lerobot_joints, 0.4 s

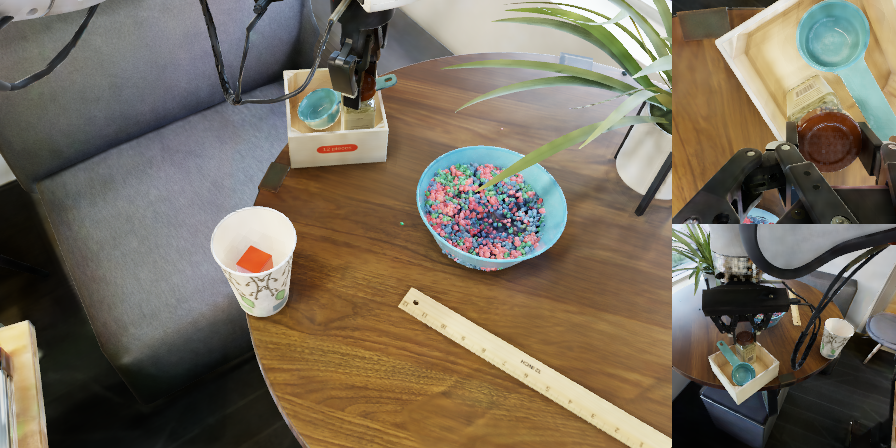R joints 22 28 4 -78 -3 107 70, 641 291 98, 0 0 -100, 71 71 0, 46. Camera 394 -283 639, 21 56 -80, 94 -35 0
{"j1.pos": 21.5, "j2.pos": 28.5, "j3.pos": 4.0, "j4.pos": -78.1, "j5.pos": -2.9, "j6.pos": 106.9, "j7.pos": 70.0, "grip.pos": 52}

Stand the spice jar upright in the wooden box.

{"j1.pos": 21.8, "j2.pos": 28.4, "j3.pos": 3.8, "j4.pos": -78.3, "j5.pos": -2.8, "j6.pos": 107.1, "j7.pos": 70.1, "grip.pos": 68}
